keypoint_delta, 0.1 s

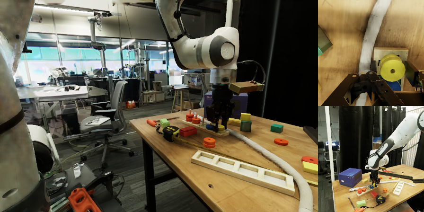R 225 218 566, 0 100 0, -84 0 -54, 44. Camera 246, -1 22 98, 100 3 0

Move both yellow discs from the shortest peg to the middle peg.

R499499499466500479534500522
